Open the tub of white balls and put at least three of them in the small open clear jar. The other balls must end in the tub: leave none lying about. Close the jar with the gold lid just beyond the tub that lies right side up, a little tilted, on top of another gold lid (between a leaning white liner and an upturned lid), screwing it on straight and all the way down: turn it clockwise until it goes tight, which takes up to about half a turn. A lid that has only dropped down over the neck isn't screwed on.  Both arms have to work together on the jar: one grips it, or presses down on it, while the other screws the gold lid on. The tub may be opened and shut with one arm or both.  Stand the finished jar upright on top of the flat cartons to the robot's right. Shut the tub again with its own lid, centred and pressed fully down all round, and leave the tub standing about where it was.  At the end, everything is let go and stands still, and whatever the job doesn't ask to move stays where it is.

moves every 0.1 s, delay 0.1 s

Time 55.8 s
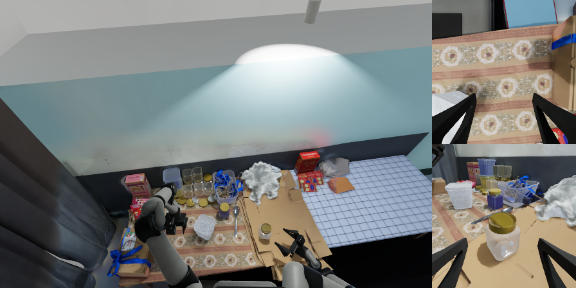C546 R575791357423508563564500577088e620725271 L441776356498589455400499502072e437679326

hold
hold
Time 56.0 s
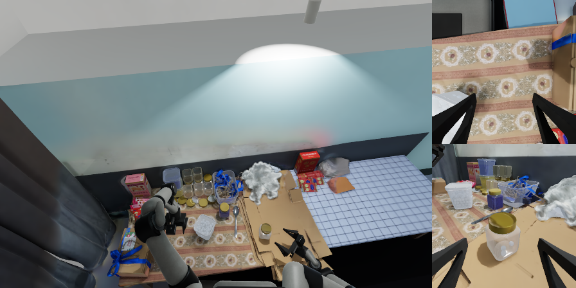C546 R575791357423508563564500577088e620725271 L441776356498589455400499502072e437679326

done
